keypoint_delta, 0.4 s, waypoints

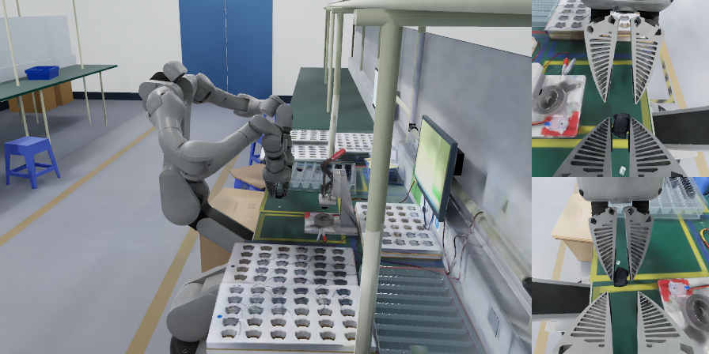R 51 702 1731, 8 85 52, 99 0 -16, 43. L 58 713 1784, -7 85 -53, -99 -1 11, 28. Camera 818, 0 34 94, 100 0 0

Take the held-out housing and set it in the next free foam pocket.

R501501507495501500504501498 L502499493506501500497500501
